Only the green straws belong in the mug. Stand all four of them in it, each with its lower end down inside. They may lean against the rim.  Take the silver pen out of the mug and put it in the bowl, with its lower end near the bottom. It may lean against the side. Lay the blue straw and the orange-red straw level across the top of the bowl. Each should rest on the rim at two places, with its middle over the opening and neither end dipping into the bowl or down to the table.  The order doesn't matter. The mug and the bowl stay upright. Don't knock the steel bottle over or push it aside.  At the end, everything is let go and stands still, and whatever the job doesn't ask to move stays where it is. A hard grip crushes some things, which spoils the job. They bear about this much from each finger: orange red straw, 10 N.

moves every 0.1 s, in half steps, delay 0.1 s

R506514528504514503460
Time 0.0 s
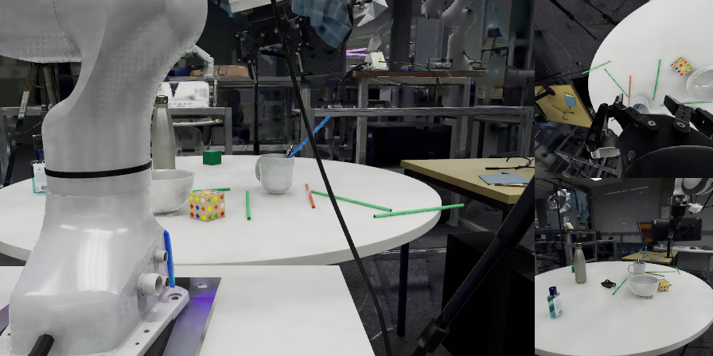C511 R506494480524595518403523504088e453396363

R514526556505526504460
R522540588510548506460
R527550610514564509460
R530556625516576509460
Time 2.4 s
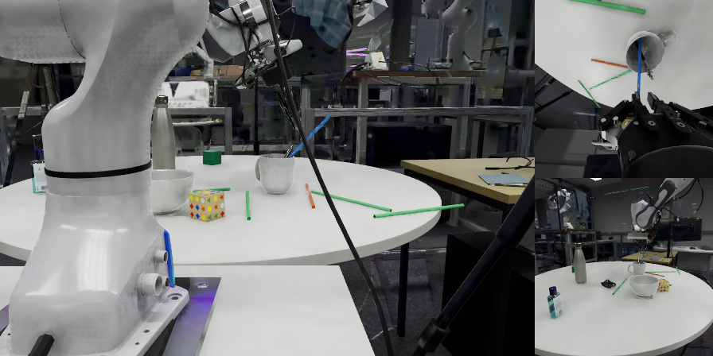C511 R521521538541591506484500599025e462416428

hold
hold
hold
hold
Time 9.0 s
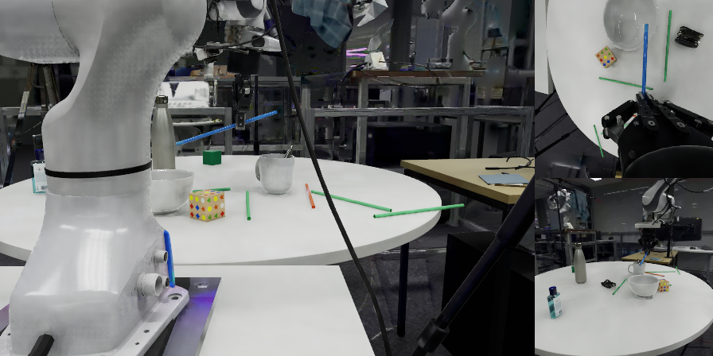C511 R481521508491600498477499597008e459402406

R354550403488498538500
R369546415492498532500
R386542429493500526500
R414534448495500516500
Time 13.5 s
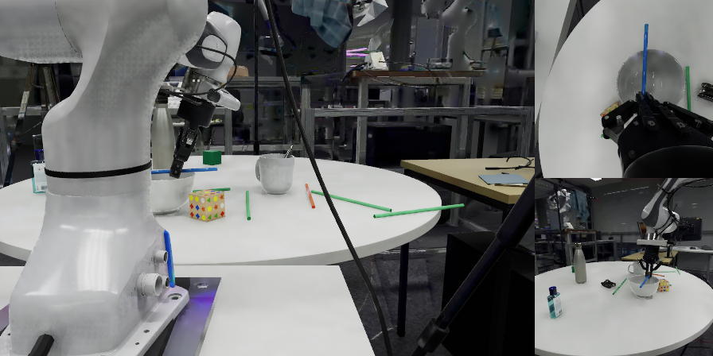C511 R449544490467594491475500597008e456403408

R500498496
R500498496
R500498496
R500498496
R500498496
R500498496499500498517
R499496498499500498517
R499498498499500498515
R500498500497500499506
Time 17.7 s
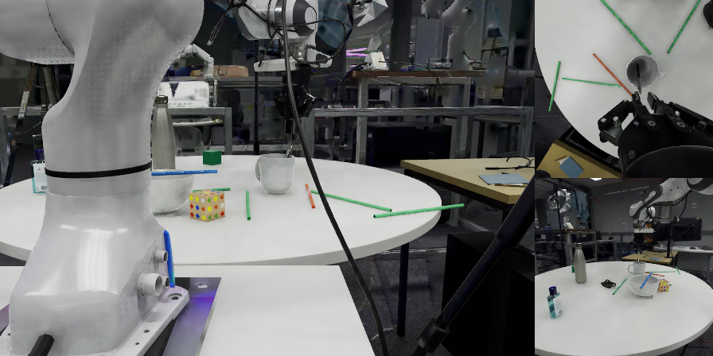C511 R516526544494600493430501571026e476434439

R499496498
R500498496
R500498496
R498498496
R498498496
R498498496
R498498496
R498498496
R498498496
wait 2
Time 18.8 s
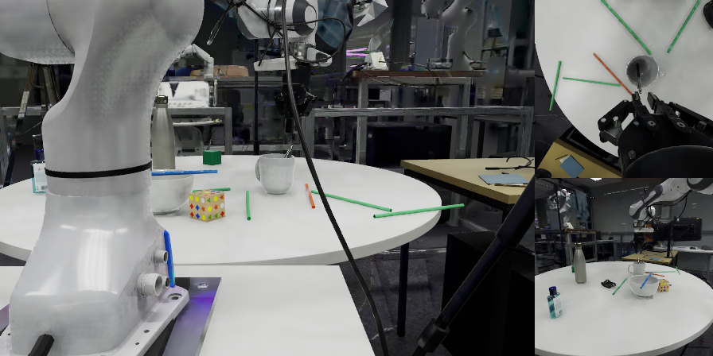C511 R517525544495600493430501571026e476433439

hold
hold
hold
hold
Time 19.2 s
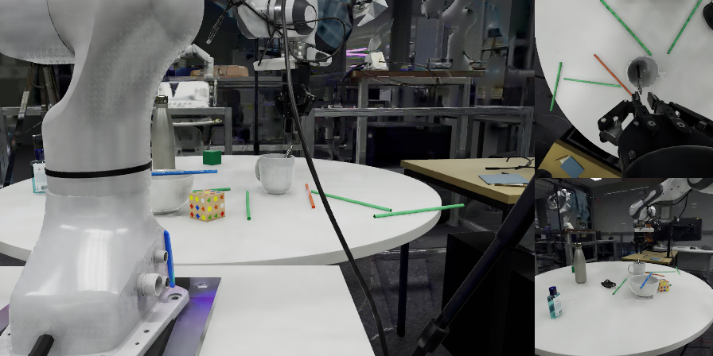C511 R516525543494600493430501571026e476433438

R500502504
R500502504
hold
hold
hold
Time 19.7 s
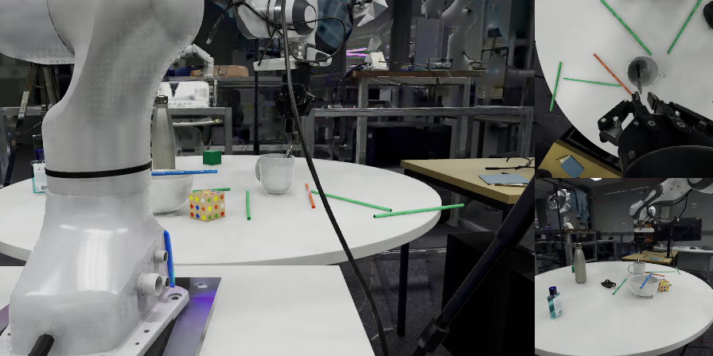C511 R516525544495600493430501571026e476433438

R498520501500504500500
R497538499500510500500
R496558497500512500500
R495572498498512501500
R496564502499508503500
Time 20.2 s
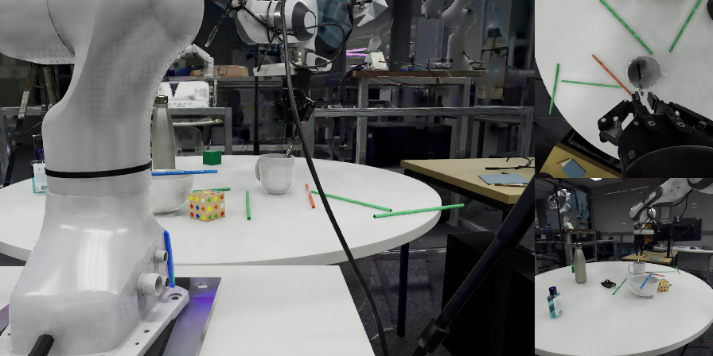C511 R516531543495600493432501574026e476433439

R496554505501506502500
R496536509
R496524509
R496516509
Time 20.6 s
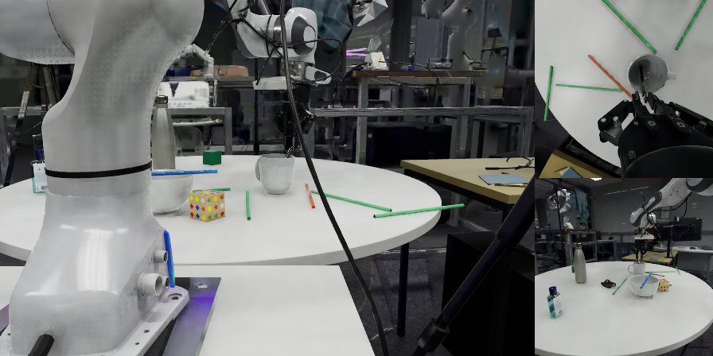C511 R517537542495600493433502574026e476435439

R496514509
R494512510
R494512510
R494510510
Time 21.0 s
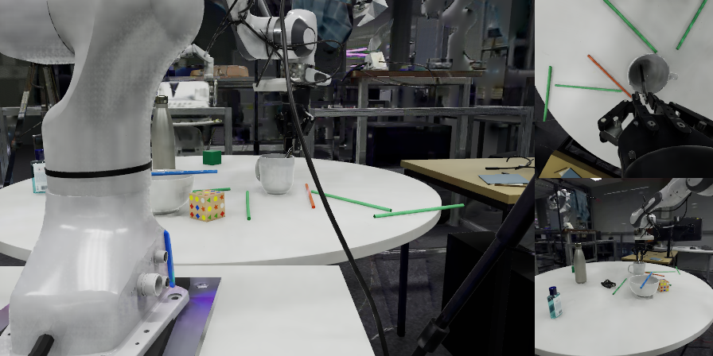C511 R516538542495600493433502575026e476435439

R494510510
R496510509
R496508509
R499506507
R501502506
R503498505
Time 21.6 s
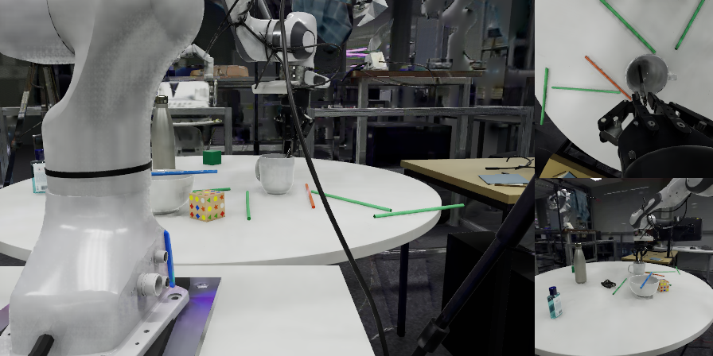C511 R515539542494600494434501575026e476436440

R503496505
R502498504
hold
hold
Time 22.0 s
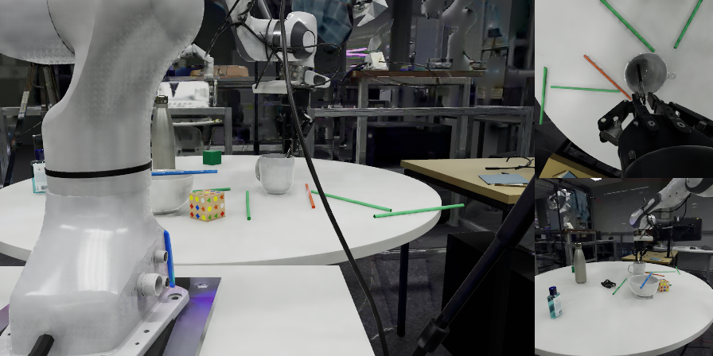C511 R516539543494600495434500575026e476436440

hold
hold
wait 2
R499498498498500501479
R499496498498500501479
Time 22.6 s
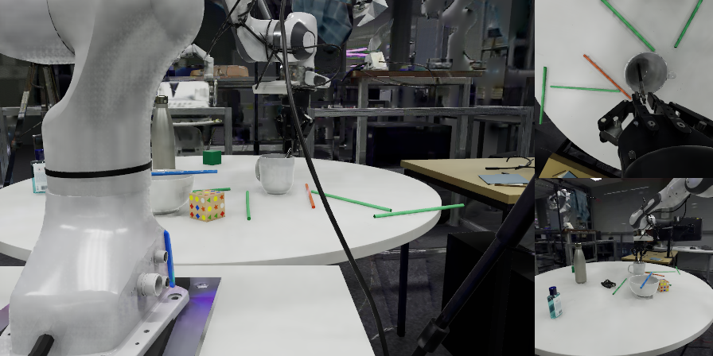C511 R516539543494600495434500575024e476436440

R499498498498500501482
R500498496498500501492
R498500496498500501495
R499500498498500501495
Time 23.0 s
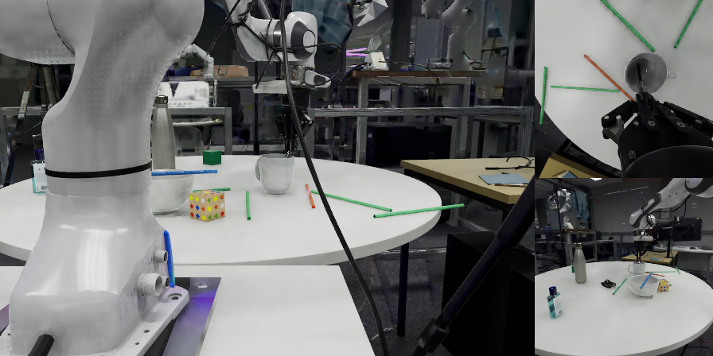C511 R516539543494600494434500576009e476436440

R499500498500500500495
hold
R508480507
R515458515500498500491
R508414519498494501491
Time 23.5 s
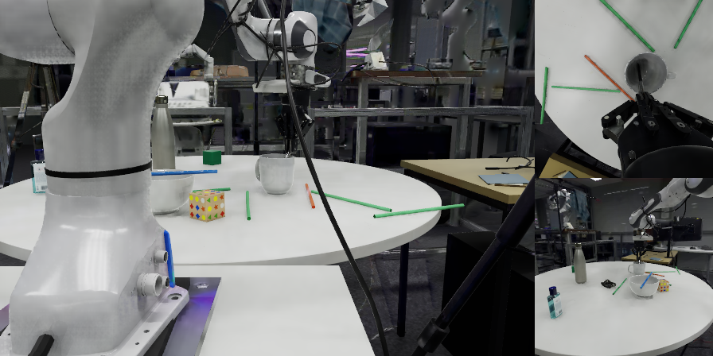C511 R516538543494600494434501575009e476436440

R500380521497488504491
R462368505497484504491
R425366487497480504491
R385392462497476504491
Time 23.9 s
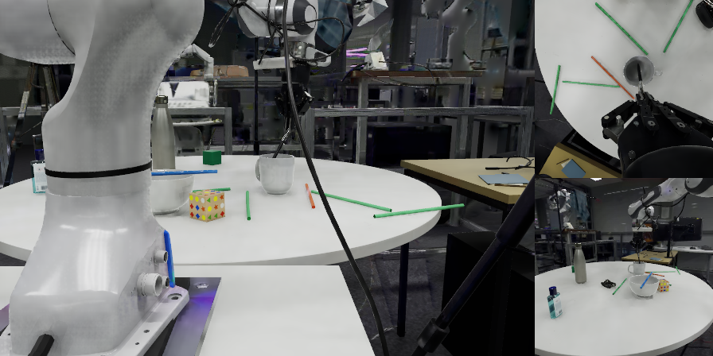C511 R513520546492599492431501573009e474434439

R357412440497476504491
R344446415495474503491
R339470397495476503491
R341498388494476501491
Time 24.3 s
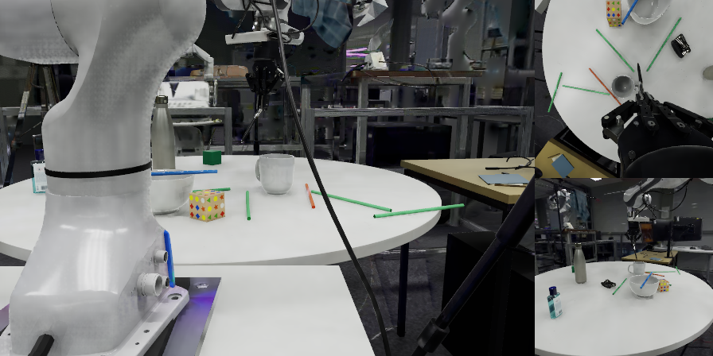C511 R493509542490599489425500566009e468424434

R345518387497478499491
R358538390499480498491
R369552393501480497491
R394560402504484498491
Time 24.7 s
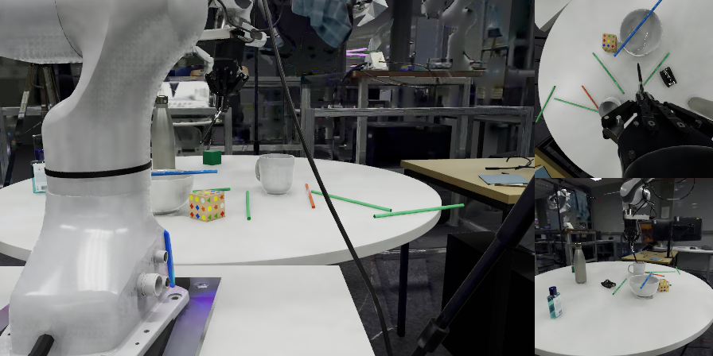C511 R466513528489598483417501556009e459414425

R416564413504486498491
R444558428505490497491
R463550443505494497491
R481530460507496496491
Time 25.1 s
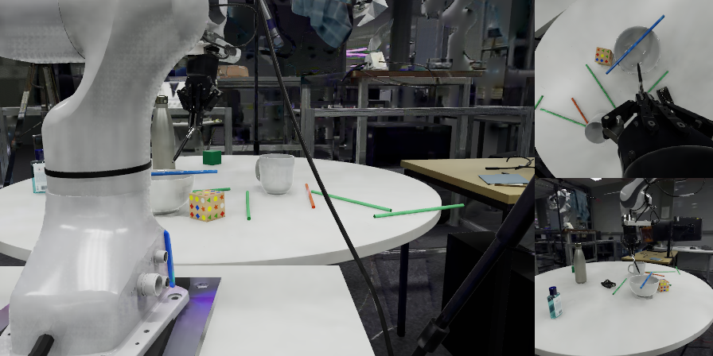C511 R455522519489597480414501552009e456410421

R491512475507498496491
R496498484508498498491
R496492488508498498491
R497492490508498498491
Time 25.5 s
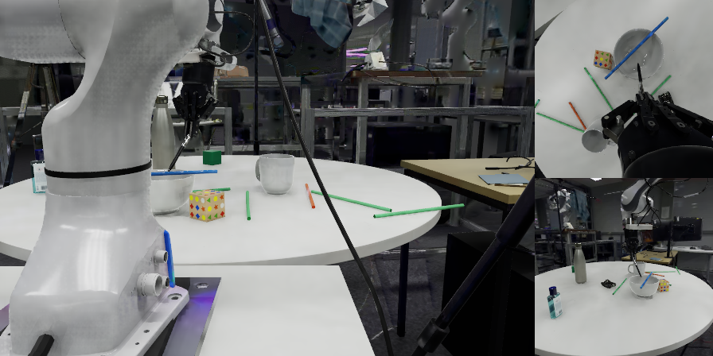C511 R454525516490597480414502551009e455409420

R497494490508498498491
R497496490505498497491
R500498491
R503500494
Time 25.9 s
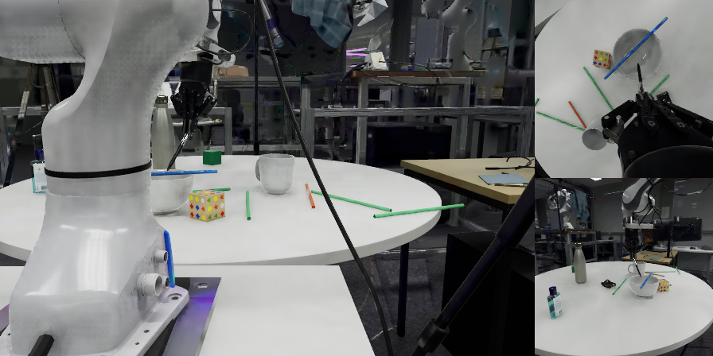C511 R453524516490598483414500551009e455408418

R505502497
R507504501
R505504502
R502502504
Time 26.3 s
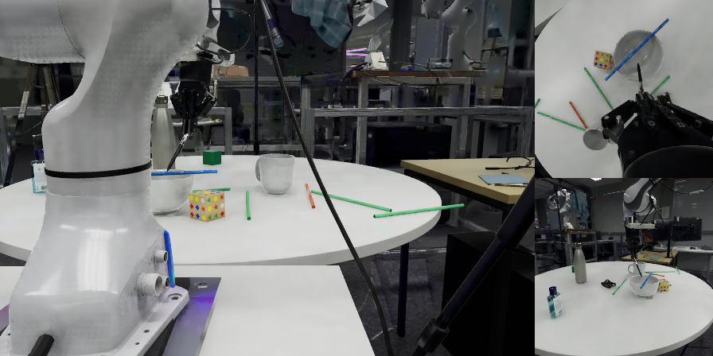C511 R453524515491598483414500551009e455407417

R500502504
R500502504
R500502504
R500502504
R500502504
R500502504
R500502504
R500502504
R500502504
R500500504
hold
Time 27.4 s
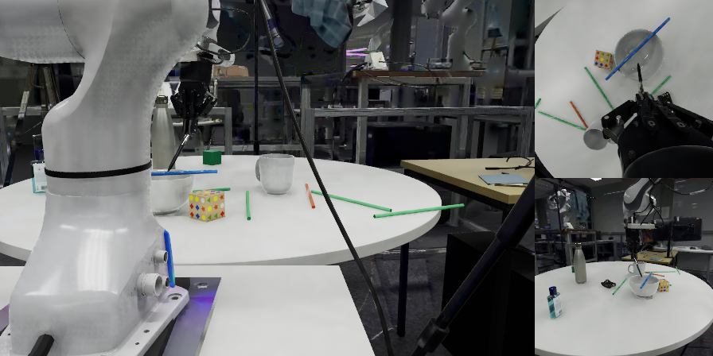C511 R454524515491598483414501550009e455407417

hold
hold
hold
hold
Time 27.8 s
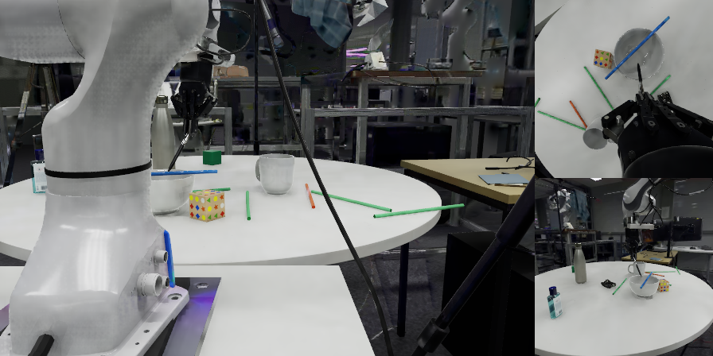C511 R454524515491598483414501551009e455408417

hold
R495516487
R490534476
R483556464
R477570456
R475570457
R476564459
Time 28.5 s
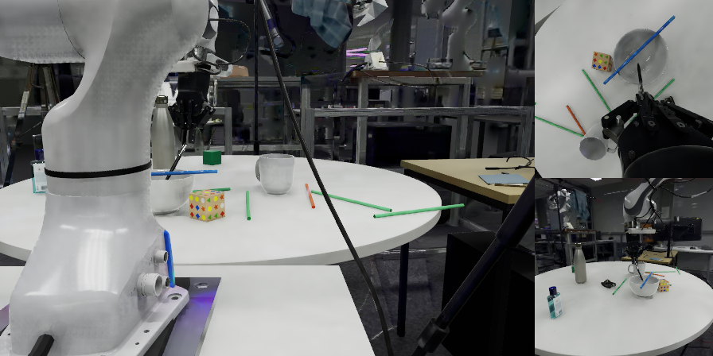C511 R452532512491598482414502550009e455408418

R479552466
R484542470
R487530475
R490522481
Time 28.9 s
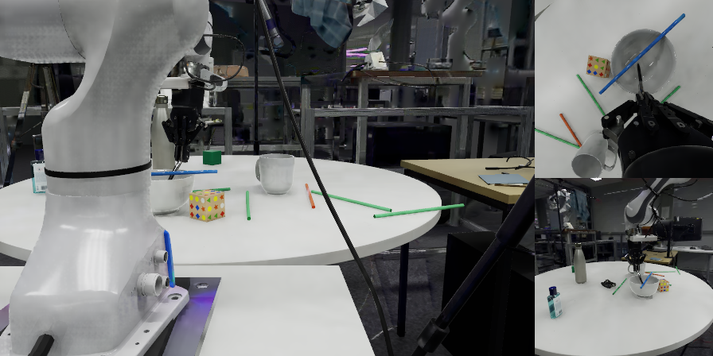C511 R450540507492598481413502550009e454409419

R491512487
R493506490
R494504492
R494502492
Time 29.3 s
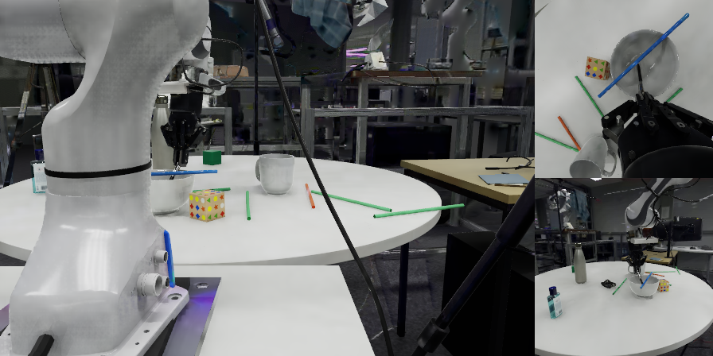C511 R449541506492598481413502550009e454409419

R494502492
R494502492
R494498494
R495494496
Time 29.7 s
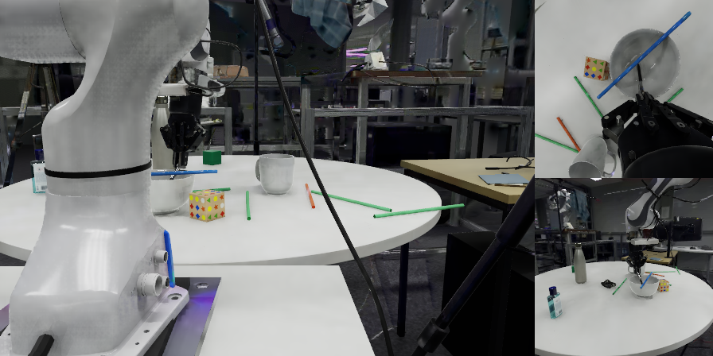C511 R449543506492598482413502550009e454409419

R498492496
R498492496
R501494497
hold
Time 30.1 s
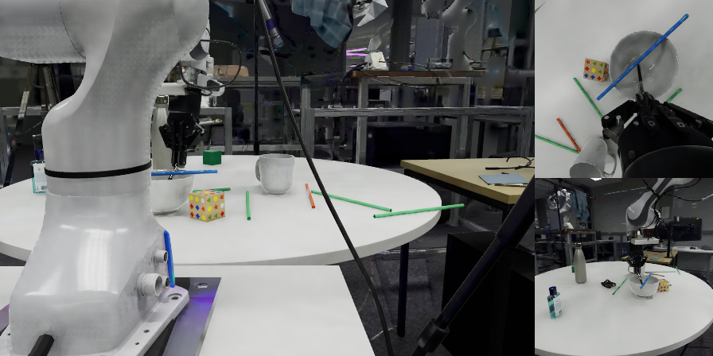C511 R448542505491598483414501551009e454408418

hold
hold
hold
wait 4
R501502502501500502517
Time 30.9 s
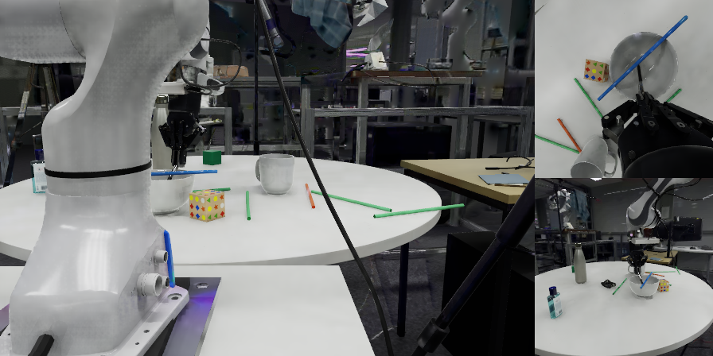C511 R448541505491598483414501551009e454408418

R501502502501500502517
R500502500501498502516
R501502502500498500507
hold
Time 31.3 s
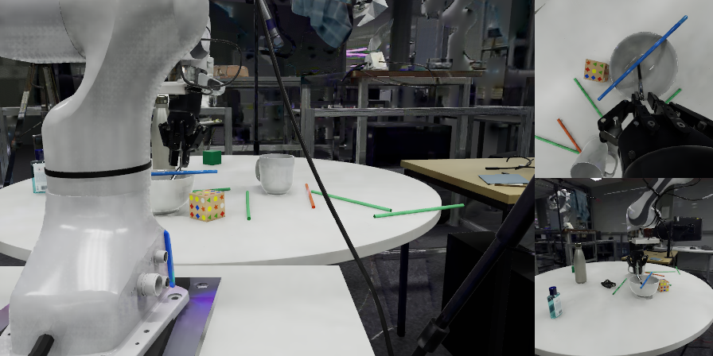C511 R448541505491598483414501551026e454408418

hold
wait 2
R507476501498494501500
R513450500496488502500
R557434497491474505500
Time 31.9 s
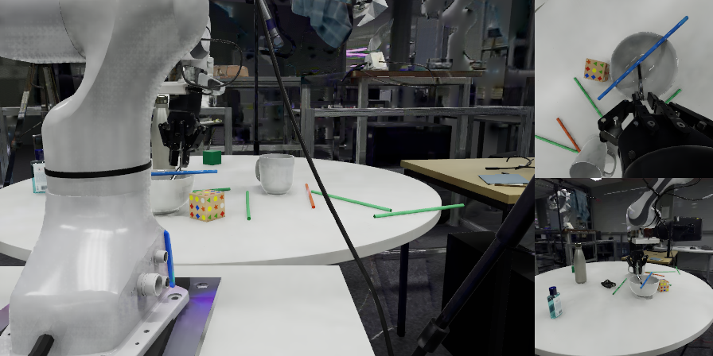C511 R449541506491598483413500549025e454408417

R601426489483462507500
R642456486479452507500
R666492484475448504500
R660536485474446502500
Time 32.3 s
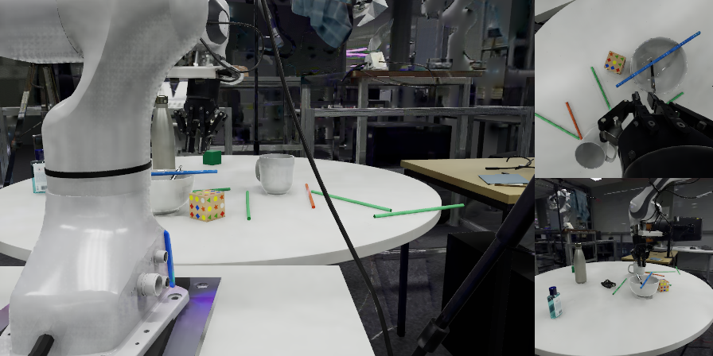C511 R465533503491597476404499529025e458408418

R646568490473446501500
R612588497475452500500
R585592502477456499500
R555580505481468499500
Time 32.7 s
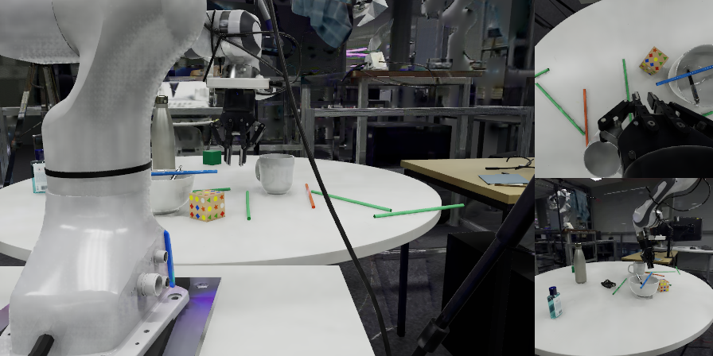C511 R483542501497594466400499507025e463414424

R535566506485478497500
R523538508489486497500
R518516509493492495500
R515500508495496496500
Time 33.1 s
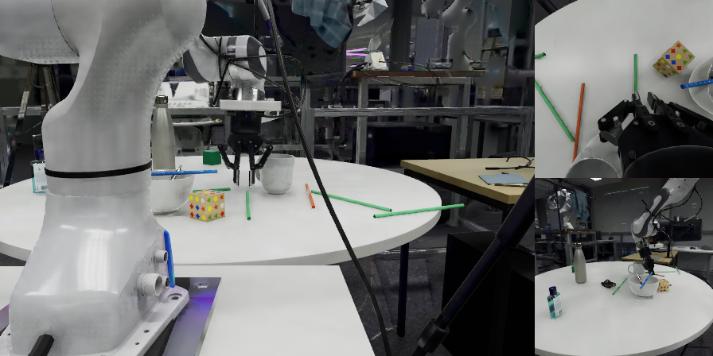C511 R487553501500592461400498496025e466421431

R513492507495496496500
R512492505495496496500
R513494502495498496500
R509496500495498496500
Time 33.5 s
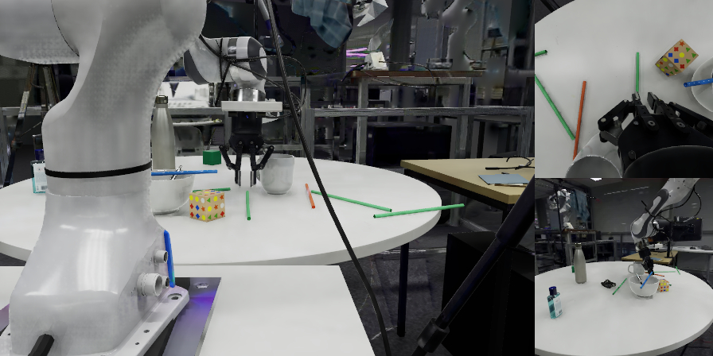C511 R488553502501592461400499495025e466421432

R504498500
hold
hold
hold
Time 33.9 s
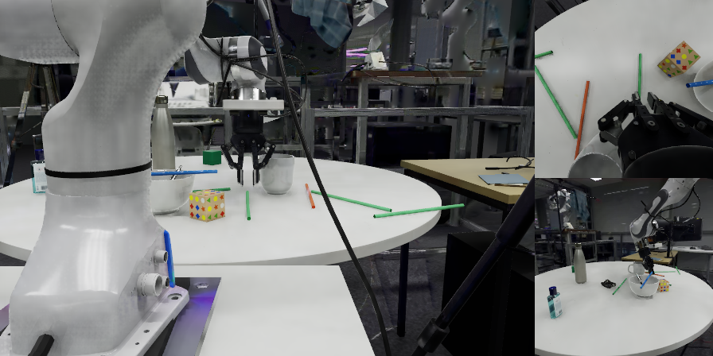C511 R489552502503591459400500494025e466422433

hold
hold
hold
hold
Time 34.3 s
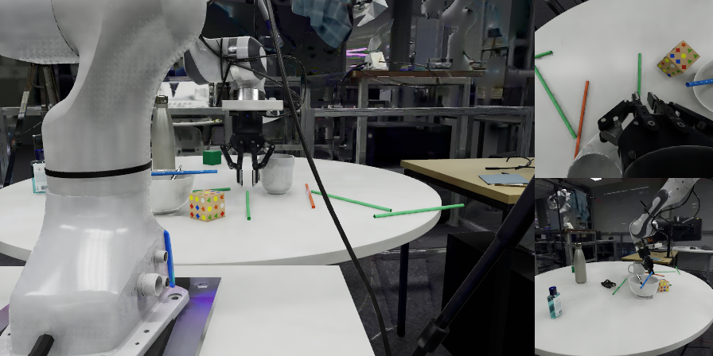C511 R489552502503591459400501494025e466422433

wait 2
R499512498
R501522497
R500538496
R499548498501502502500
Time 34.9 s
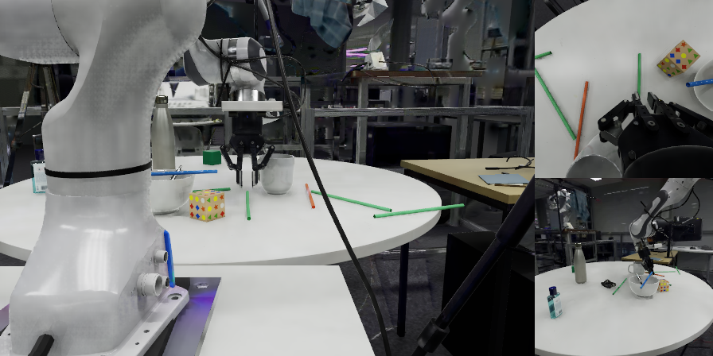C511 R488553501503591459400501495025e466423433

R501548502
R502546508
R504536512
R505528513506500499500
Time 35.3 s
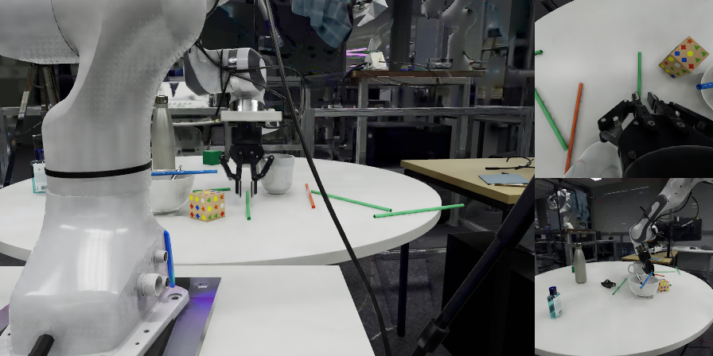C511 R488559500502590457400500495025e467425435

R505522513506500499500
R505518513506500499500
R504514512506500499500
R504512512506500499500
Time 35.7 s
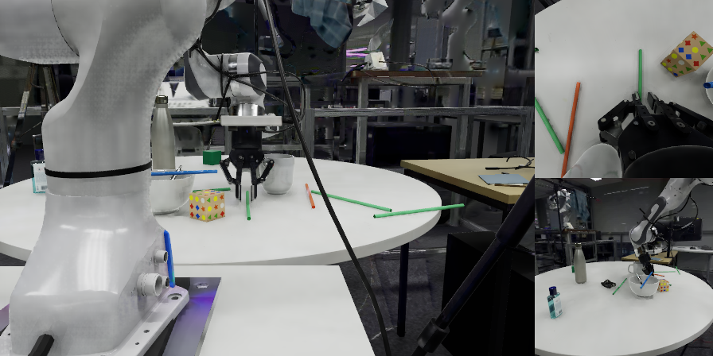C511 R488561500502590457400500495025e467426436

R504510512506500499500
R504510512506500499500
R504510512506500499500
R504508507
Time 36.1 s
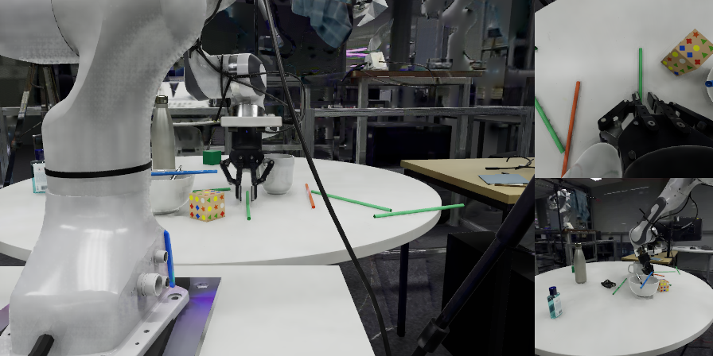C511 R488562501502591458400501495025e467427436

R504506503
hold
hold
R503498496
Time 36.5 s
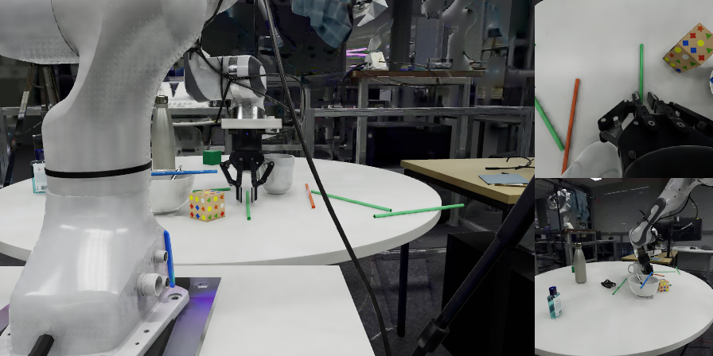C511 R488563502503591459400501495025e467427437

R503498496
R501498497
hold
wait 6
R499498498501500502483
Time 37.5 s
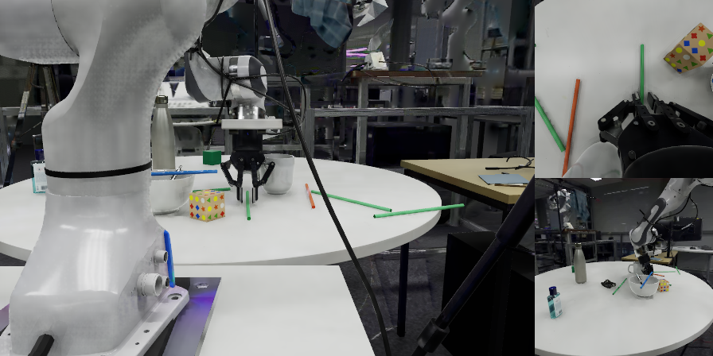C511 R489563502503591459400501495025e467427437

R499496498501500502483
R499496498501500502486
R499496498500500500495
R499496498
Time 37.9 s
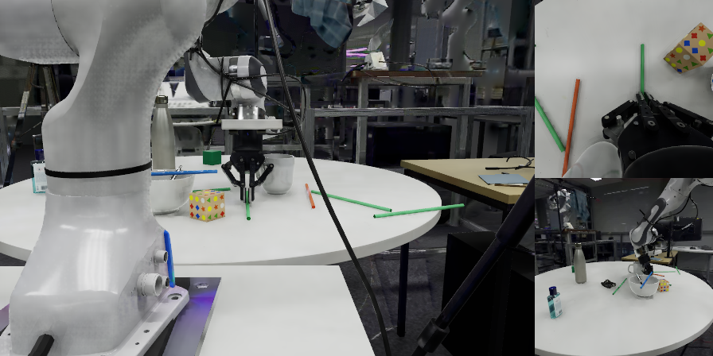C511 R489563502503591459400501495008e467427437

hold
hold
hold
R501480502504498503500
